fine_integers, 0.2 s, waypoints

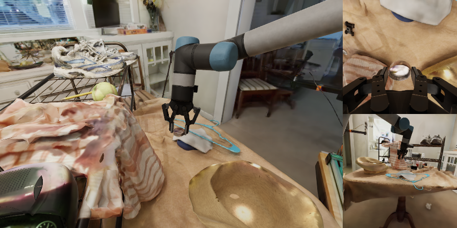R 613 105 166, -7 31 -95, -96 -30 -2, 41. Camera 381 525 523, 45 -72 -52, -85 -52 -2
61347,10515,16633,-23476,17247,3550,4079

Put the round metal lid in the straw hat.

50408,14353,17216,-21339,19623,3290,81
